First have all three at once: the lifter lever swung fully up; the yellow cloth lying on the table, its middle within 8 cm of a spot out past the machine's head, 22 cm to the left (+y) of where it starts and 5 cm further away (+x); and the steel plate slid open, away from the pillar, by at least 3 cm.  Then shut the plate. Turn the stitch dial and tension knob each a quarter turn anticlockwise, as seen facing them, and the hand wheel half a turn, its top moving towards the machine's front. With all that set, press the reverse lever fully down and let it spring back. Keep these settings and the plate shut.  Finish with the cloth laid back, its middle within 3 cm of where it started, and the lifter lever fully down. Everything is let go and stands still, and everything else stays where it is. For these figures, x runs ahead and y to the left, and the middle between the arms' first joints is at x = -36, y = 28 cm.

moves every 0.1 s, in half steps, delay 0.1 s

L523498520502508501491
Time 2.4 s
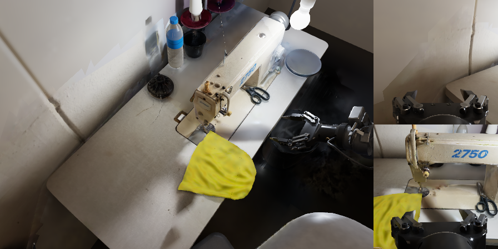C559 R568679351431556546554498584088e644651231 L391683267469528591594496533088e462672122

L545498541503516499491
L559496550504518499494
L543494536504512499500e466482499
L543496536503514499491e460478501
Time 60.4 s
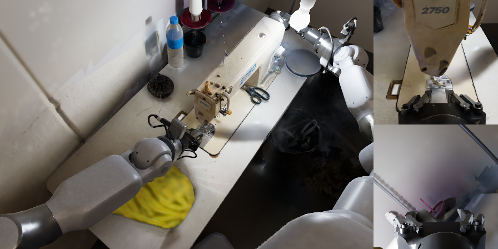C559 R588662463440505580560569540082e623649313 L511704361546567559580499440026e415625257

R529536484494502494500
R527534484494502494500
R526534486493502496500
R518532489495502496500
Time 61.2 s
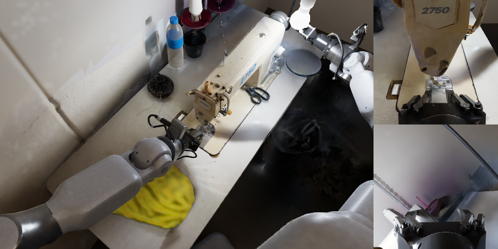C559 R595665458441507581561569539082e628645309 L511704361546567559580499440026e415625257

R504490499
R504472501
R504456501
R504468501
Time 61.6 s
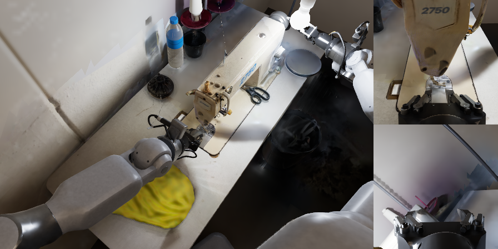C559 R595663458441510580562569537081e629643308 L511704361546567559580499440026e415625257

R502486501
hold
R506500502
R506498502
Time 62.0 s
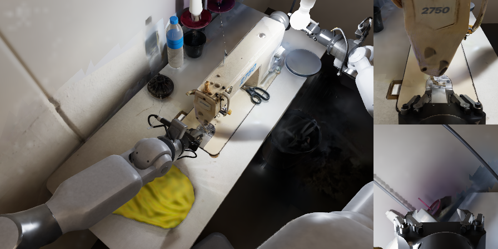C559 R595660458441509580562569537081e630641308 L511704361546567559580499440026e415625257

R506498502
R506498502
R504500501
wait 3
R509500492 L495500496500502500504
R517500482 L491500490
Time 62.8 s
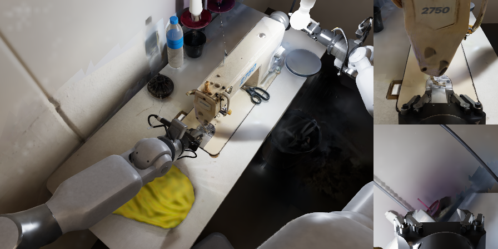C559 R596660458442509581562569537081e630640307 L511704360546567559579499439026e415625257

R517502476 L487502487
R513506475501498498500 L490502486
R512508477 L489500488
R514510477 L487500489
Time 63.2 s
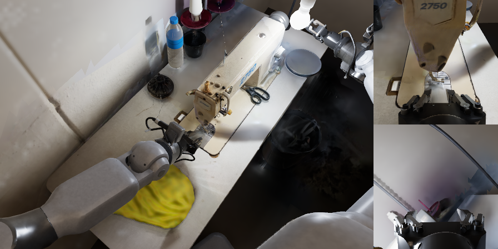C559 R600659454442508581562569538081e633634304 L510704358546567558579499439029e413624255

R515508475 L487500489500498500500
R511510481 L489500490
R501516477499496491482 L489500488500498500506
R497516472501496490482 L486502485500498500506
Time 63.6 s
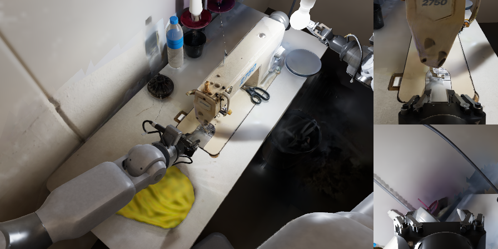C559 R604660449442508581563568538078e635626303 L508704356546567559580499439030e411624253

R498516470501496490487 L485502482500500500505e490486486
R496524469500494487500 L484500484e490484486
R497522472502494488500 L486500485
R497516472501496490500 L489502483
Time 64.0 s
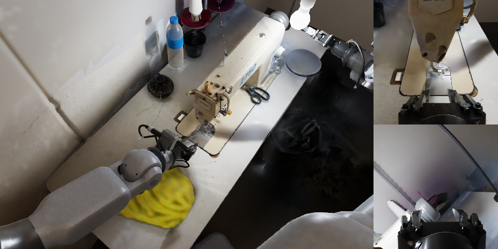C559 R604662443440511579567561542063e634617302 L505704352546567559580499440035e409622250

R493520470501496490482 L488502481500498500506
R489520471503494486482 L484502480500498500506
R488524473503494486488 L484500480
R488520473503494486500 L483500481
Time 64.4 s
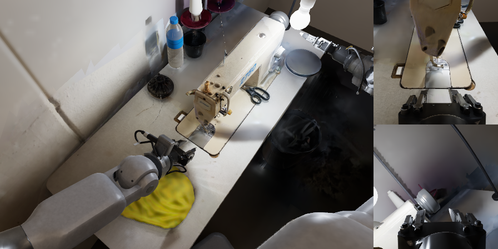C559 R604664439439514578571554545047e634611302 L502705349545567559580498440040e407622247

R486522472502494488500 L485500482
R489516482500496494500 L491502489
R489516483501496492483 L492500487500500500506
R486516480502496488483 L487500483500500500506
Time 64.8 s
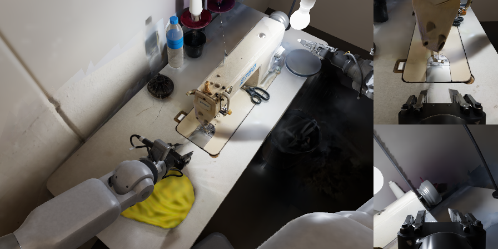C559 R602667434438517577574547549041e633607301 L500705345545567559580498440043e404622243

R483520477503494486489 L483502481
R481524475503494486500 L486502480
R483524475502496488500 L486500478
R489516483500496494500 L490500486
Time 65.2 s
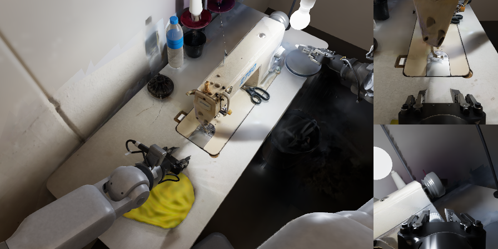C559 R599670430438521575576538552030e632603301 L497705341545567559580498440046e402621240

R486516487501496492487 L491500489501498498506
R479518487504496489487e489482507 L490500486501498498506
R474520485501496490491e487480506 L487502483e493492485
R474522485501496490500 L487504483e493492485
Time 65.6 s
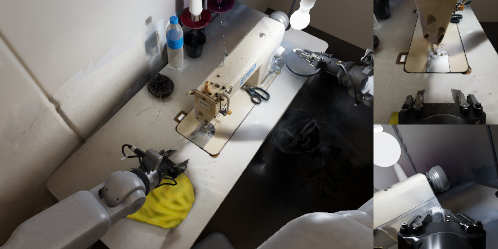C559 R596673428438524574577532555018e631600301 L495706339545566560581498441052e400621236

R474518485504496489500 L485502482
R475518485501496490500 L487502483
R475518485501496490490 L488500485500500500506
R475516487501496490490 L488500485500500500506
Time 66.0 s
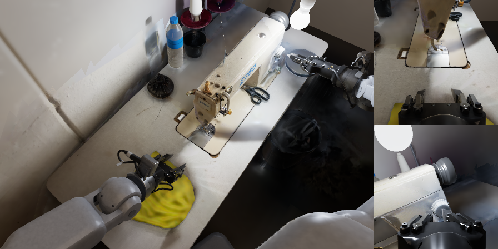C559 R592676426438527574578525557016e629598302 L493706336545566560581498441053e399620233

R471518486501496490494 L487500483
R472518488504496489500 L489500483
R471520486503496491500 L489500483
R473518486501496490500 L489500483
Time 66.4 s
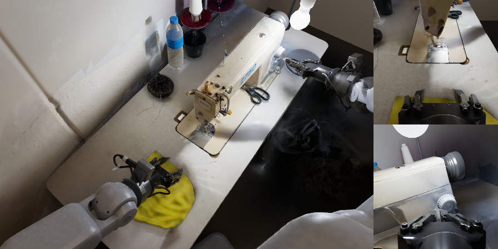C559 R587680424439530573579516560007e628596302 L490706332545567560581498441057e397620230

R481512489500496494500 L491500489
R484514492502498494494 L491500489500498500506
R484526492502498494494 L488500485502498501505
R479528488500496494500 L485502482
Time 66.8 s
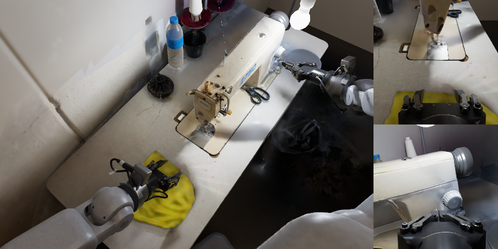C559 R584682423439532573579511561001e627595303 L489706330545566560581498442060e396619227

R482528492500498494500 L483502481
R482526492500498494500 L486500480
R484522492 L490500486
R489522494 L489500483500500500507
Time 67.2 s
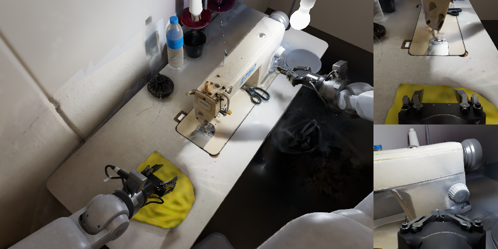C559 R581687421440534572578507562000e626596304 L486707326544566561582499442062e395619222

R495524496 L484500480500500500506
R499526497e516528497 L483502475e490512463
R500524500e516528497 L483502475e490512463
R503522499 L491502482
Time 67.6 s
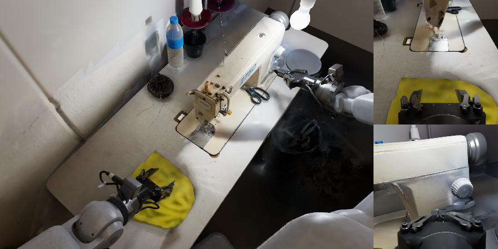C559 R580690421439533572578506563000e628600304 L483707323544566561581499442067e393620217

R503522497 L491502484498498499506
R503524497 L489502482500498500506
R503526497 L485502482500500500505
R503524497 L486502485
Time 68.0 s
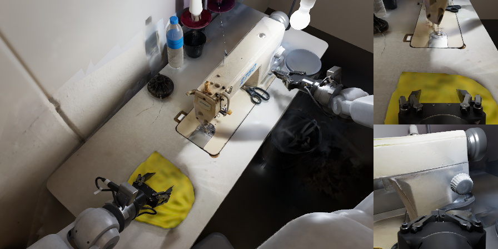C559 R580693422439533572578507562000e629603304 L480707318544566561582498442073e392620212

R503524497 L487500487
R502522494 L492500487
R502520494 L493500489
R502520494 L493500489500498500506
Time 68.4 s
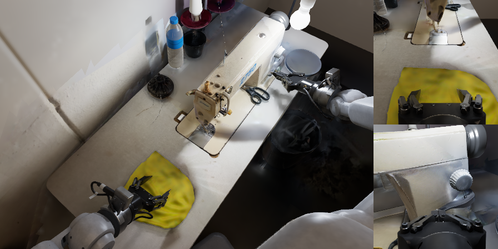C559 R580695422439533572578506562000e630605305 L479707316544566561582499442074e391620208

R502522494 L492500491500498500506
R504520495 L492500491
R504520495e508516494 L492500493
R504520495e508516494 L494500492
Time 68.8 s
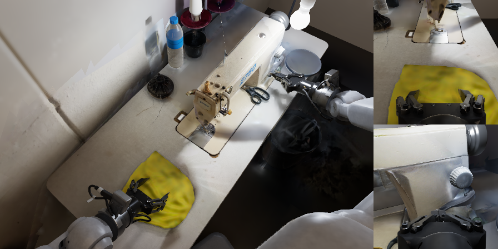C559 R580697422439533572578506563000e630606305 L477708315543567561582499443079e391620206

R504518495 L494500492
R504518495 L494500492
R504520495 L494500492
R506522496 L494500492
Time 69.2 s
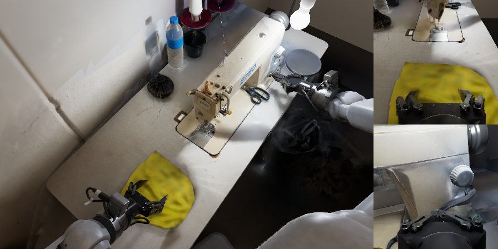C559 R579697422439533572578506563000e631608304 L476708313543567561582499443079e391620204

R508524496 L494500492
R508526494 L494498492
R510528495 L494498492
R511528493 L496500494
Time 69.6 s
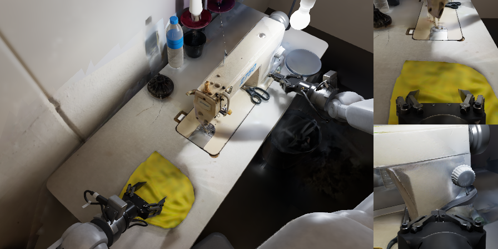C559 R578697422438532572577506563000e632609304 L475708311543567561582499443079e391620201

R513528494 L497500497
R513528492495502496500
R513528492495502496500
R513528492495502496500
R513528492495502496500
R513528492495502496500
R513528492494502498500
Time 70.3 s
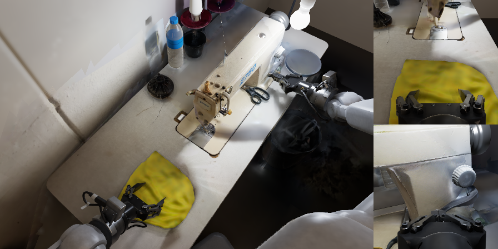C559 R578697422438531572577506564000e632610304 L475708311543566561582499443079e391620201

R513528492494502498500
R513528492494504498500
R513528492495504496500
R513528492495502496500
R513528492494502498500
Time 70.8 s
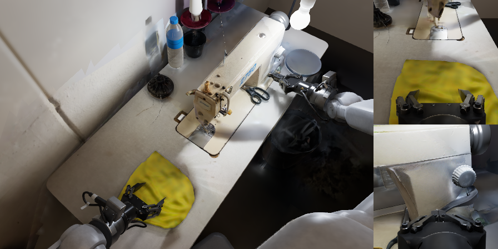C559 R578697422438531572577506563000e632610304 L475708311543566561582499443079e391620200

R513528492494502498500
R513528492493502496500
R513528492493502496500
R513528492494502498500
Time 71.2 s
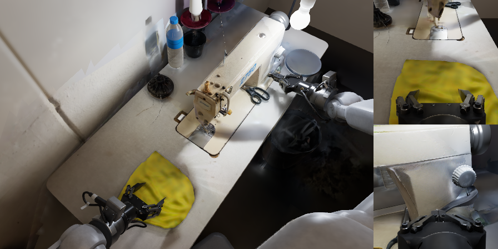C559 R578697422438531572577506564000e632610304 L475708311543566561582499443079e391620200

R513528492494504498500
R513528492494504498500
R513528492495502496500
R515528493495502496500
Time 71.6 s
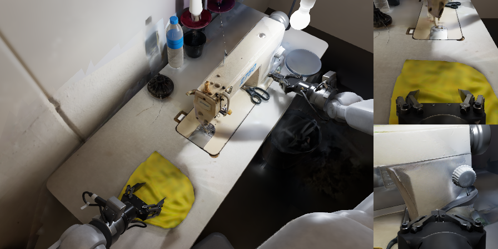C559 R578697422438531572577506563000e632610304 L475708311543566561582499443079e391620200

R515528493494502498500
R514500490492502497500
R514470490493504496500
R509446492
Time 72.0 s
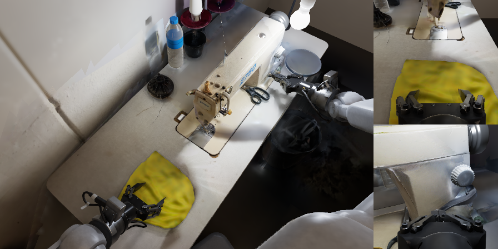C559 R580696422439533572578506563000e631607304 L475708311543566561582499443079e391620200

R501438492
R516444467497498501514
R526442448499498502507
R528458455498500499523
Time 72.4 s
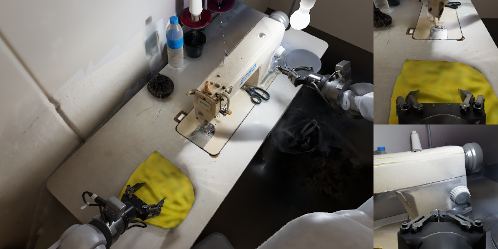C559 R583683418440534572578506562005e627593301 L475708311543566561582499443079e391620200

R516474465498500499518
R514480471500500500534
R514478473500500500524e506480470
R515476474497500501536e509482469
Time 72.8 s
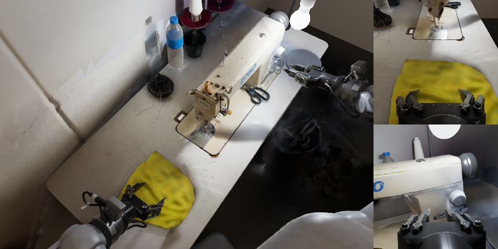C559 R587676411440534572578506562036e625584296 L475708311543566561582499443079e391620200

R515476474499500502525
R515476474500500500536
R514478473498500499525
R508486484500500500515
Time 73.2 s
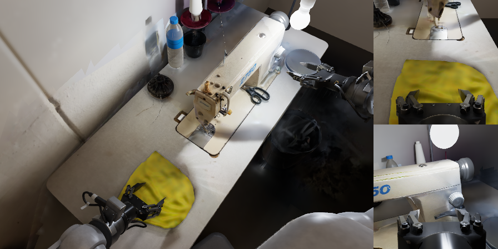C559 R591671406440534572578506562078e626580290 L475708311543566561582499443079e391620200

R501498492e508504490
R497504497e508508494
hold
R499504497
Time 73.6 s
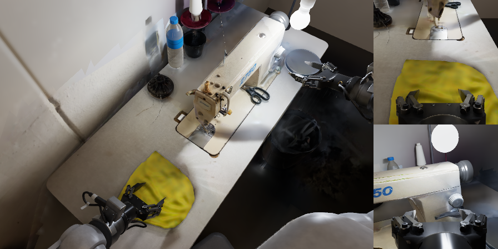C559 R592669405440534572578506562087e626579288 L475708311543566561582499443079e391620201

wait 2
L502512501
L502524501
L500534500
L499534502
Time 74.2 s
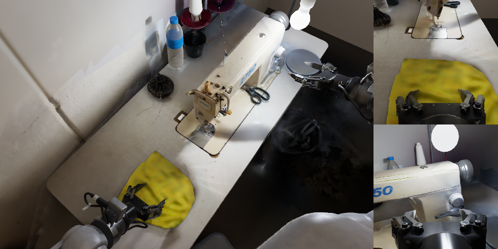C559 R592670405440534572578506562087e626579288 L475711311544566561582499443079e391621202

L514522507
L525516508
L545514511
L557514513e506532555
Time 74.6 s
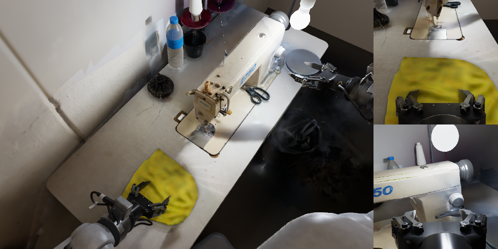C559 R592670405440534572578506562087e626579288 L479712314543565562582499443080e391623207

L563514513e510540558
L565514514
L565514514
L562514515
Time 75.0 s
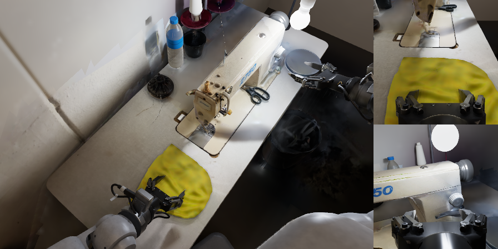C559 R592670405440534572578506562087e626579288 L493711319543565562582499443080e394629221

L560514516
L560514516
L560514516e530536561
L562514517e532538560
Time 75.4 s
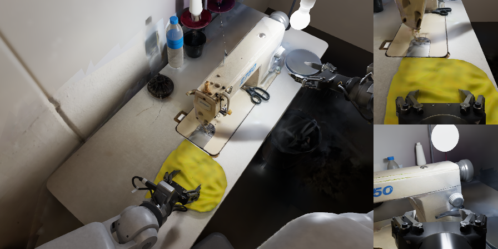C559 R592670405440534572578506562087e626579288 L504711323543565562582499443080e399632233

L562514517
L562514517
L554514514
L547514512
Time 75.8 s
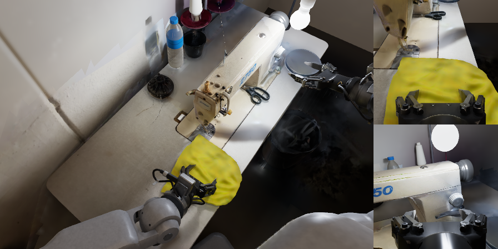C559 R592670405440534572578506562087e626579288 L517712328544565562582499443080e405637245

L537514510
L520514503
L515514501
L516514501
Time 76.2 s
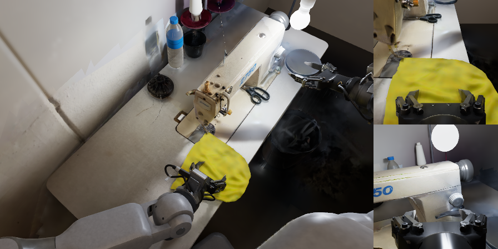C559 R592670405440534572578506562087e626579288 L524712331544565562582499443080e411640251

L516514501
L515514501
L513514500
L513514500
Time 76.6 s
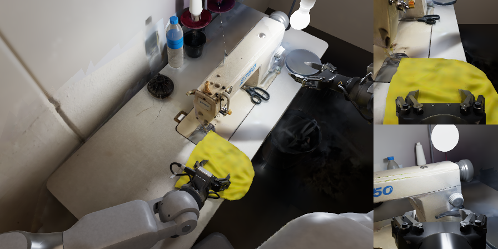C559 R592670405440534572578506562087e626579288 L527712332544565562582499443080e413640254

L511512499
L510512497
L506512496
L501514496
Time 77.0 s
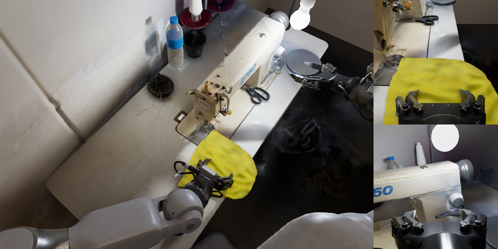C559 R592670405440534572578506562087e626579288 L529712333544565562582499443080e415641256

L499514496
L499512496
L498512495
L498512495
L498512495
L499512496
L499498497
L498482499
L492442497
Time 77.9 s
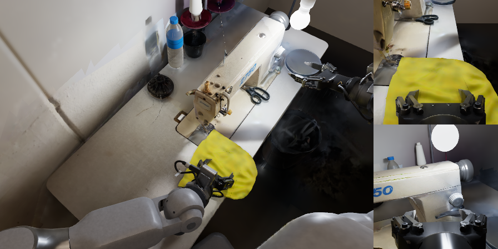C559 R592670405440534572578506562087e626579288 L529711332544566561582498443080e414640255

L489406496
L467396516511504493484
L449404531519506488484
L430416544520504486474
